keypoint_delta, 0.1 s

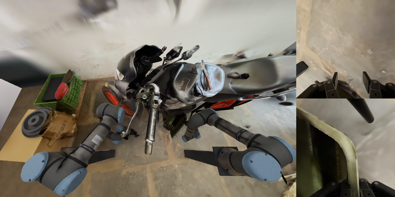R 501 1487 329, -6 94 34, 65 30 -70, 11. L -165 1321 146, 52 85 -10, -58 44 69, 55. Camera 1567, -2 90 44, 100 2 0

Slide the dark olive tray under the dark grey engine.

R500504499507503492493496508 L500500500497502503503498497
